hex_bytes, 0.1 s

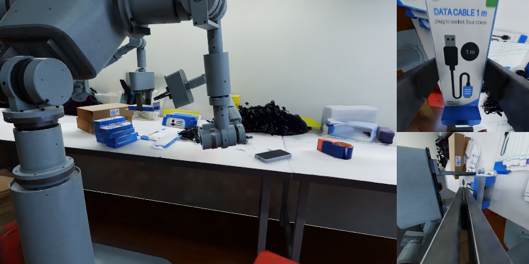R -198 146 1148, -85 37 38, 33 93 -17, 0. L -270 196 1179, 0 100 0, 42 0 91, 62. Camera 382, 0 26 96, 100 0 0

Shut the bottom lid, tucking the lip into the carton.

8017FF8467B1804802FFF800800800800800800742
